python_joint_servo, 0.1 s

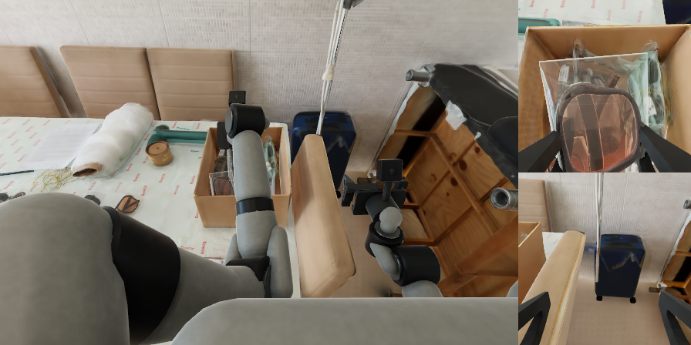R joints 40 15 0 -146 0 23 0, 486 -197 225, 98 0 -18, 1 -100 4, 89. L joints 3 -28 -7 -112 -48 72 -23, 634 112 228, 69 -1 -72, 0 -100 0, 47. Torso joints 708. Base. Camera 64 61 683, 70 0 -72, 0 -100 0
right.servo_j([0.699, 0.270, 0.004, -2.540, 0.001, 0.409, 0.000])
right.gripper.move(0.089)
left.servo_j([0.054, -0.487, -0.114, -1.952, -0.845, 1.259, -0.397])
left.gripper.move(0.047)
torso.move(0.708)
base.move(0.000, 0.000, 0.000)

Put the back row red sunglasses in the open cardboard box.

left.servo_j([0.066, -0.504, -0.120, -1.943, -0.846, 1.252, -0.379])
left.gripper.move(0.043)
